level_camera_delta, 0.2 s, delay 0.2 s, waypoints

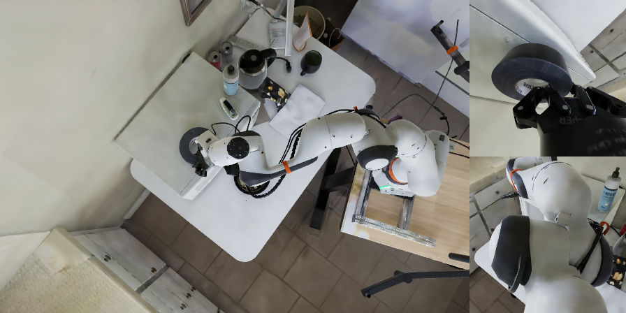R -141 1252 200, -48 88 3, -8 -1 -100, 44. Camera 1620, 1 99 17, 100 -1 0

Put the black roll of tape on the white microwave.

R490519509501500500461
